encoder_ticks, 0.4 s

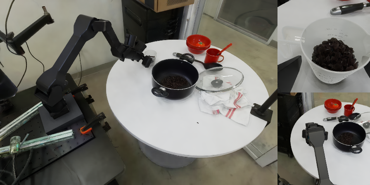R joints 22 152 83 34 18 11, 567 166 58, 84 -1 -54, 1 -100 3, 86. Camera 67 -490 652, 36 56 -74, 82 -57 -4
2294,3777,2997,2431,2257,2170,86

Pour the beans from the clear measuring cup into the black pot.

2290,3794,3019,2425,2250,2167,86
